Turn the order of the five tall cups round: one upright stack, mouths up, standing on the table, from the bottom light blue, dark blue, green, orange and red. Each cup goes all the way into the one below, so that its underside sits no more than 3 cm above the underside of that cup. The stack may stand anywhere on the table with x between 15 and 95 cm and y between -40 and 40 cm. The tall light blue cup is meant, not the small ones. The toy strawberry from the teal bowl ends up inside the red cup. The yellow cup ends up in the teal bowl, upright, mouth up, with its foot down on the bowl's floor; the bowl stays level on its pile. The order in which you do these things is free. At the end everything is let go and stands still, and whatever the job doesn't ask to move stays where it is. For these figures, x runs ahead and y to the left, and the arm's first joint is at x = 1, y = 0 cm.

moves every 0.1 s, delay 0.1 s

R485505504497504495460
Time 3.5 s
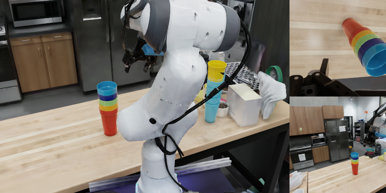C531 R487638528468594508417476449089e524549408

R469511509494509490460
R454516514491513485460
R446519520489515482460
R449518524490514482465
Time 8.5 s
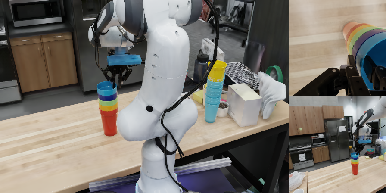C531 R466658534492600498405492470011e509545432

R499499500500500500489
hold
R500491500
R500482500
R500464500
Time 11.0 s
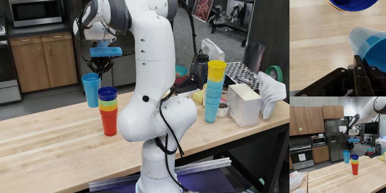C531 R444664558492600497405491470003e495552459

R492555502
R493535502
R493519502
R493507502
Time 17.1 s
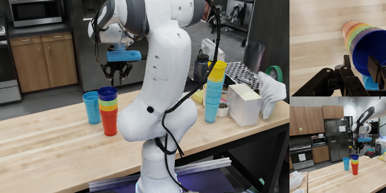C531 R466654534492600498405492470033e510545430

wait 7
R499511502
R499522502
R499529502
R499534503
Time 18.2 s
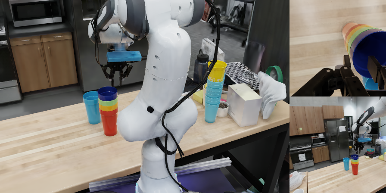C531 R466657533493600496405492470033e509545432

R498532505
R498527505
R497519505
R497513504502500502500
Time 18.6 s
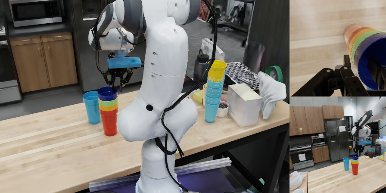C531 R466663533494600495405493470033e508545435

R497508504503501502500
R497506503503501502500
R497506503503501502500
R497506502
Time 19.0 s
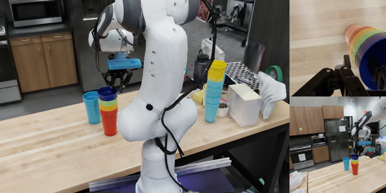C531 R466664534493600496405493470033e508545436

R498506501
R498504500
R497502500
R497500500
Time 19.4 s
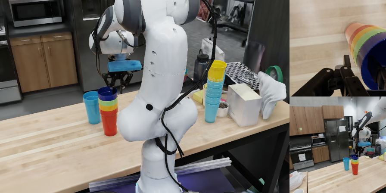C531 R466665534493600498405492470033e508545436

R498499500
hold
hold
hold
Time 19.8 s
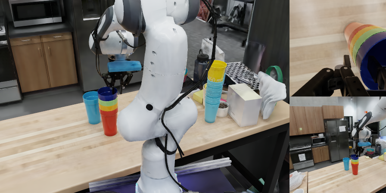C531 R466665534492600498405492471033e508545436

R499499500499499500468
R500499500499499500468
R500499501499500500471
R500499501499500500480
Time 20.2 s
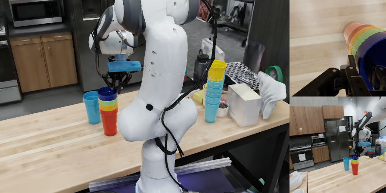C531 R465665534492600498405492470011e508545436

R500499501499500500489
hold
R500489501
R500480501
R500461500
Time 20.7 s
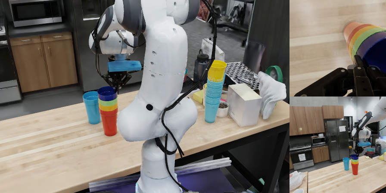C531 R465664535491600498405491470003e508545435

R501446498
R502430497
R503421496
R499419501
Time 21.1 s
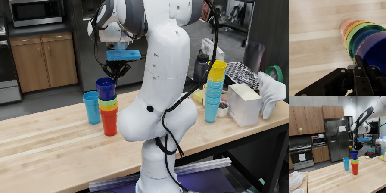C531 R464645535490599497406489469003e510545430

R496421506
R482440522500502497498
R468458536500503496498
R456481549499503496498
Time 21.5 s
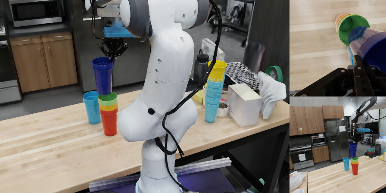C531 R460626539488599499406488468003e510545430

R449499557498503496498
R453524555497503496498
R459541550497503496498
R472548536498503497498
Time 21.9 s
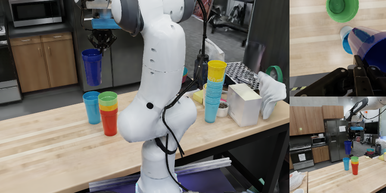C531 R447628552490599498406490467003e503546443

R481548526499504498498
R490531516500504498498
R494514509501504499498
R495501506502503500498
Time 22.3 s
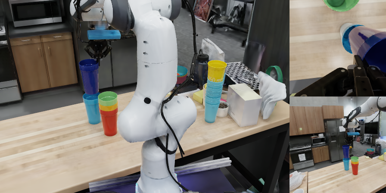C531 R443641557492600495406491468003e498549453

R496496505502503500498
R496496504502503500498
R497498503502503500498
R498499502502503499498
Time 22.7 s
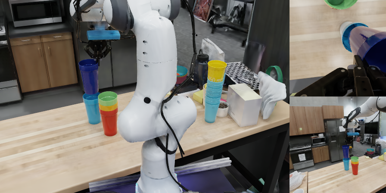C531 R442640558491600496405491469003e498549453

hold
R502500501
R504501501
R505501501
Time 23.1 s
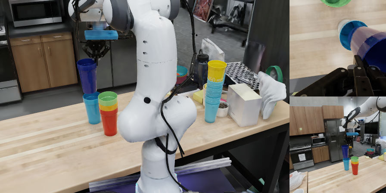C531 R441640558491600497405491471003e498549453

R505501500
R503501500
R502501499
hold
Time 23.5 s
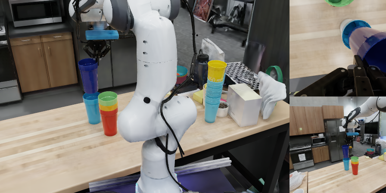C531 R442640559492600498405492471003e498549453

hold
hold
R500510499
R500519499
R500531499
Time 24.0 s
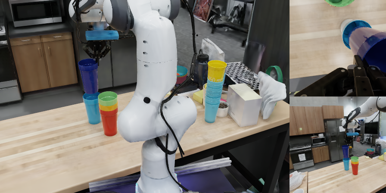C531 R442642558492600498405492470003e497550454

R500539500
R499550501
R498557502
R498560503
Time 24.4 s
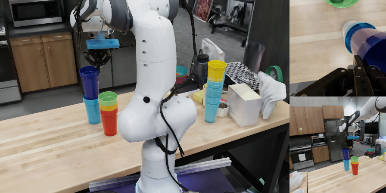C531 R442654558493600499405493471003e496551456

R498560503
R498552503
R497544503
R497533503
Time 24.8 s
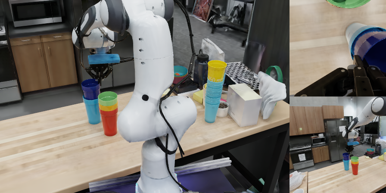C531 R443670558494600499404494472003e494553461

R497525503
R497519502
R497516502499498502498
R497511502499498502498
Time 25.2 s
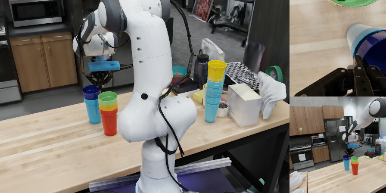C531 R443677559494600499404494472003e492555464

R497508502499498502498
R497505501499498502498
R497503501499498502498
R497503501499498502498
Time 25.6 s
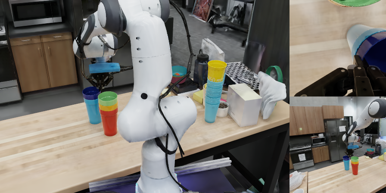C531 R443678559494600499404494472003e492556465

R497503501499498502498
R497502501
R498502502
R499501502
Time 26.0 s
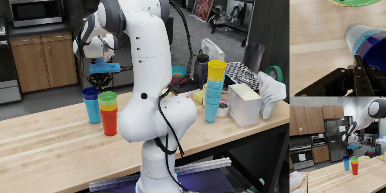C531 R442678558493600498405492470003e492556465

R500501502
R500501503
R500501502
R500501502
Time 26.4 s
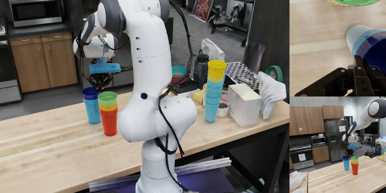C531 R442678559492600498405492470003e491556466

hold
hold
R500500501500500500530
R500500500500500500530
R500500500500500500527
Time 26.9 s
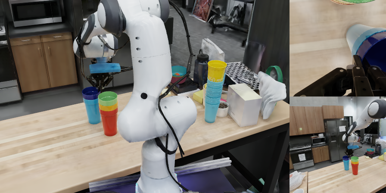C531 R442679559492600498405492470014e491556466

R499498499500500500518
R500481498500500500510
R501465497
R514456482
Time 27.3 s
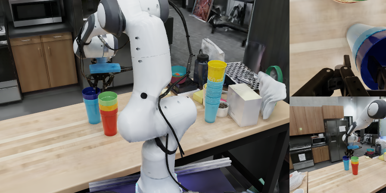C531 R441677560492600498405492470033e492555465

R527451467
R540457451
R550467439
R553477432
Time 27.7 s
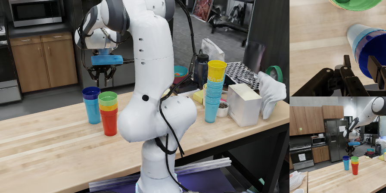C531 R448666555491600499405491471033e497551456

R554483430
R549487436
R544489444
R532491458
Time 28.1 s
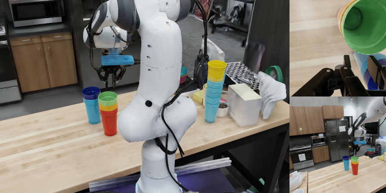C531 R460662541490600498405490471033e504546443

R522494470
R515496480
R512498485
R511499488
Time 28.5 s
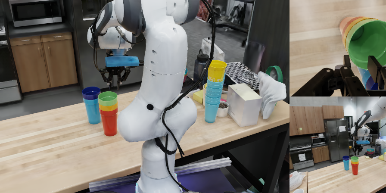C531 R463661536490599498405490471033e508545436

R510499490
R508498493
R504498496
R501498498
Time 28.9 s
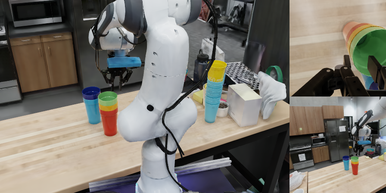C531 R466661534492600497405491470033e509545434

hold
R498500501
R499501502
R499501502
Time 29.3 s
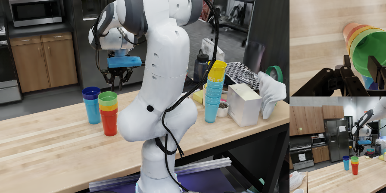C531 R466660534492600498405492470033e509545433

R499501502
R499501502
R499501502
R499501502
R499501502
R499513503
R498524504
R498530504
R497532506
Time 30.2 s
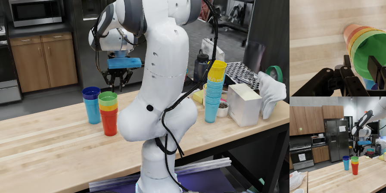C531 R466664533493600496405492470033e508545435

R497528505
R496523505
R496514504502500502500
R495508504503500502500
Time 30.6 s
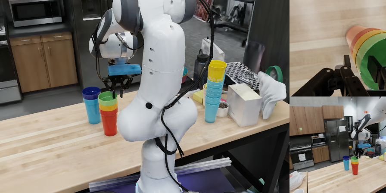C531 R466671534494600495405493471033e506546440

R495503503503500502500
R495502503503500502500
R496501502502500502500
R496501502502500502500
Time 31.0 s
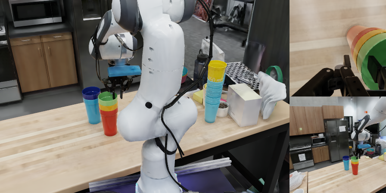C531 R466672535494600496405493471033e505546441

R496502501
R496502500
R497501499
R497500499
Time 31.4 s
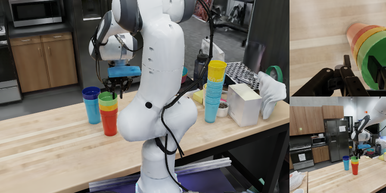C531 R466672535493600498405493471033e505546441

R498499499
hold
hold
hold
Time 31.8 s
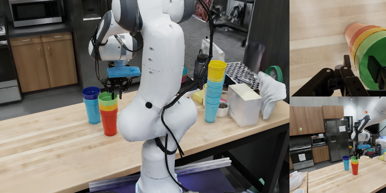C531 R465672535492600497405492471033e505546441

hold
R501499500500500500468
R501499500500500500468
R501499500500500500471
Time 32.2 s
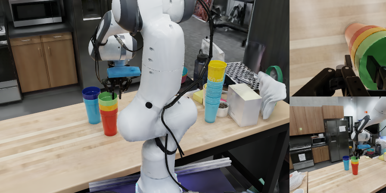C531 R465672535492600497405492470016e505546441

R501499500500500500480
R501499500500500500489
hold
R501489500
